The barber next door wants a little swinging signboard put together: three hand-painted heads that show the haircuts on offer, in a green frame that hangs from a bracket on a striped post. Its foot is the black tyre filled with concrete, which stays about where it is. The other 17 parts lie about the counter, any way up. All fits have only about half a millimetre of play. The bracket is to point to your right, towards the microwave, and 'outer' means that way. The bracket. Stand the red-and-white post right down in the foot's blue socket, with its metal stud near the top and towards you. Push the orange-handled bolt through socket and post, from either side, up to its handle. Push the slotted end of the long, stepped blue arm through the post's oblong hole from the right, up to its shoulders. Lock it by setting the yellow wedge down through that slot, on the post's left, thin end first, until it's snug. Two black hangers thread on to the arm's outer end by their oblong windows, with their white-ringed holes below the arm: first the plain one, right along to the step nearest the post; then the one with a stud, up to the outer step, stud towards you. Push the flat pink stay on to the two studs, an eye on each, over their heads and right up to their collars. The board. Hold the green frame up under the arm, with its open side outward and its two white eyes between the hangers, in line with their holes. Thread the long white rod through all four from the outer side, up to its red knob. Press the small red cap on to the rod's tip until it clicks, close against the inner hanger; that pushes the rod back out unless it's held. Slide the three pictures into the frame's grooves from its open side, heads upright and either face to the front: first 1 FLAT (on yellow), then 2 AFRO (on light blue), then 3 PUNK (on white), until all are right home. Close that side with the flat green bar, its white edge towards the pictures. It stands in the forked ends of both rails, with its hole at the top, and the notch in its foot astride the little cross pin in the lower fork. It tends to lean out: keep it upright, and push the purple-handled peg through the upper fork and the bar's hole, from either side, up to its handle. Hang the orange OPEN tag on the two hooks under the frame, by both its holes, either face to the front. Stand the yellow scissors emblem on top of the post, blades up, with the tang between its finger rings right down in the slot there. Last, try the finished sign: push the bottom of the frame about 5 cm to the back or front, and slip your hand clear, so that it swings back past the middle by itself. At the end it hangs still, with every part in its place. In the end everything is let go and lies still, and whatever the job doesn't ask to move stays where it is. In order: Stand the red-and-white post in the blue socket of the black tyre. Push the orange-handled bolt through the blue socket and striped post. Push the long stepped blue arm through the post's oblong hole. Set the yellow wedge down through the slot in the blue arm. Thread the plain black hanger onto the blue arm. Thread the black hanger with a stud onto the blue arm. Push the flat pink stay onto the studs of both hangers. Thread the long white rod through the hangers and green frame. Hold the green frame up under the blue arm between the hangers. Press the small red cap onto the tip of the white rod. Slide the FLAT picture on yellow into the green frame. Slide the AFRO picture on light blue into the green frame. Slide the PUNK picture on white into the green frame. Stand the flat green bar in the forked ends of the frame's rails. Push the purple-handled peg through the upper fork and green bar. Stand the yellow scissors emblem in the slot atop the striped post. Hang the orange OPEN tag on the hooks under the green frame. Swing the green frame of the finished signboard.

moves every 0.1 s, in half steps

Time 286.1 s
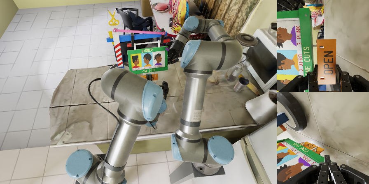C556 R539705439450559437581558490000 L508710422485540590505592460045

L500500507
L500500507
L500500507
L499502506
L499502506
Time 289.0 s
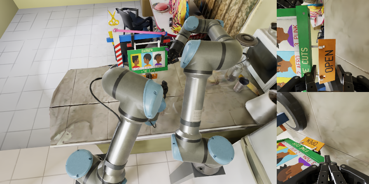C556 R539705439450559437581558490000 L508712424485540591505592460054

hold
hold
hold
hold
hold
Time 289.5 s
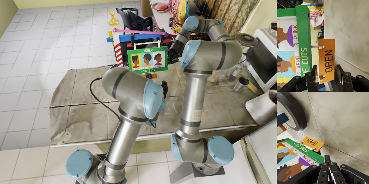C556 R539705439450559437581558490000 L508712424485540590505592460051

hold
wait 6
R499502506503500501500 L504492483
R496504512508500502500 L505486468
R495506518511502502500 L499480458
R495506518514502503500 L489478462
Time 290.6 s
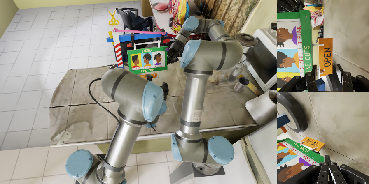C556 R538706441449562440581559492000 L508710419485540590505592460051

R496508527517500504500 L468476466
R496510534521500503500 L453476468
R495510539524500504500 L438476471
R493508540525502505500 L435476473
R492506543525500505500 L444480477
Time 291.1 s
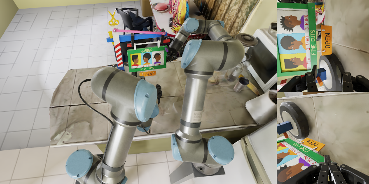C556 R537708448447569450579561501000 L498706413485540590505592460051

R492506543527500504500 L455484482
R494504542527500504500 L477490491
R491502542527502504500 L490492495
R492500536522502505500 L500496500
R495498529517500504500
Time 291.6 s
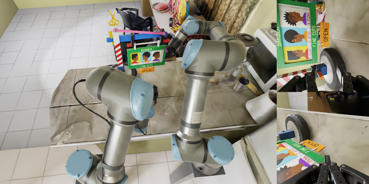C556 R535709458445576466577562514000 L492705411485540590505592460051

R498498523514500503500
R500498522511500502500
R498500523508502502500
R499498527
R499502520
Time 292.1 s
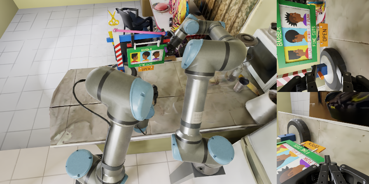C556 R534708463444577472576562518000 L492704411485540591505592460051

R498504508
R498504501
hold
hold
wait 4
L483502506500500500460
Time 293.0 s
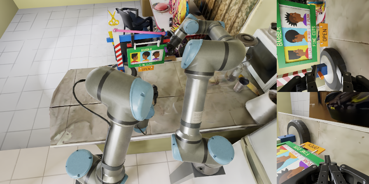C556 R534708463443577471576562518000 L492704411485540590505592460051

L464506511500498500460
L441508519499498498460
L431512523499498498467
L422514527499498498483
L423514528502498499489
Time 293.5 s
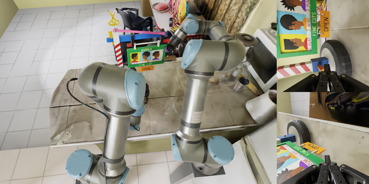C556 R534708464443577471576562518000 L480705415485540590506592460001

L428516528
L435514528
L453510531
L469508532
L486504533
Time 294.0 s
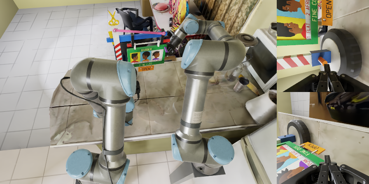C556 R534708464443577471576562518000 L467707422484540590507592461000

L490504533
L495502522
L498504511
L501504502
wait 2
L499504503
L501504504
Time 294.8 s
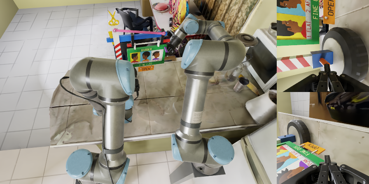C556 R534708464443577471576562518000 L465708426484540590507592461000

L499502506
L499502503
L498500504
L499500506
L500500507
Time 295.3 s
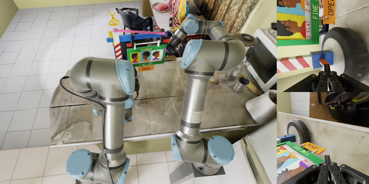C556 R534708464443577471576562518000 L465708427484540590507592461000

L501502504
L498502504
L498502504
L499500506
L499500506
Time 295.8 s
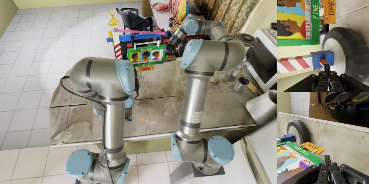C556 R534708464443577471576562518000 L465708428484540590507592461000

hold
hold
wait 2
R502500492 L502494484499498498540
R502500484 L505486468499498498540
R503500479497500499500 L510474441500500500540
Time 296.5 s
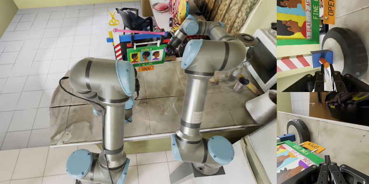C556 R534709462443577471576563518000 L466707424484541590508591460022

R507498481494500499500 L512466430500500500535
R507498478492498498500 L514460419500500500522
R507498478489500498500 L516460418500500500509
R505498475486500497500 L515462421
R506500470481500496500 L515464424
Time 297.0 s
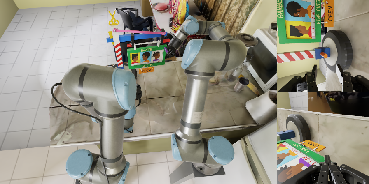C556 R535709457445575464577563513000 L469699407484541590507591460050

R509500466479498497500 L511470440
R508498464478498495500 L509476451
R506496465479500497500 L504488476
R507496467481500496500 L502494489
R515498483487500499500
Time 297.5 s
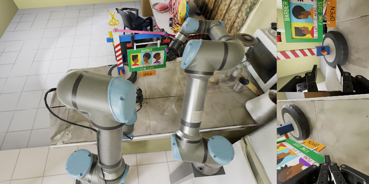C556 R537708449446570453578562503000 L470695399484541590507591460050

R527500497
R548500507
R563500509
R577490512500500500540
R579480511500500500540
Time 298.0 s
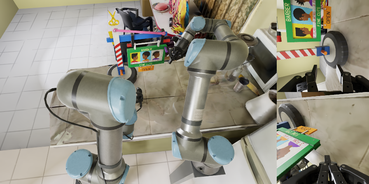C556 R549707450447569451578562502006 L470695399484541590507591460050

R579462508502500499540
R578454506502500499537
R564458506500500500525
R551464505500500500512
R527482501
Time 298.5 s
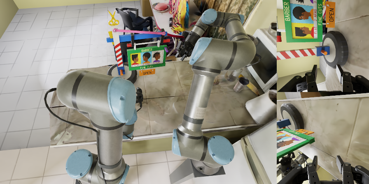C556 R563699452447569451578562502050 L470695399484541590507591460050

R513494501
R503498501
hold
hold
hold
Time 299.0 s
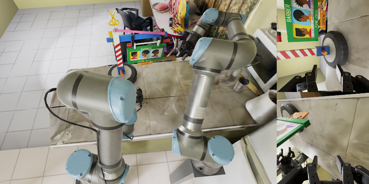C556 R564698452447569451579562502050 L470695399484541590507591460050

hold
hold
hold
hold
hold
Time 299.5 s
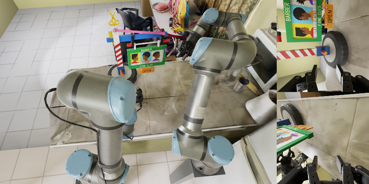C556 R564698452447569451579562502050 L470695399484541590507591460050

hold
hold
hold
hold
hold
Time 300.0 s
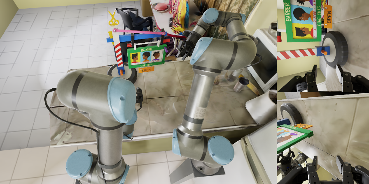C556 R564698452447569451579562502050 L470695399484541590507591460050

hold
hold
hold
hold
hold
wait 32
done
